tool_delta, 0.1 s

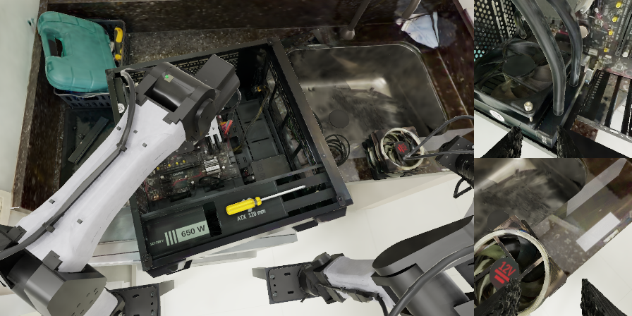R 548 570 247, 33 75 57, 84 5 -55, 43. L -118 518 255, -43 83 34, 24 47 -85, 27. Camera 739, 7 93 36, 100 -8 0

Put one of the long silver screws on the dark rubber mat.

R500500500500500500501 L518484509506505496501
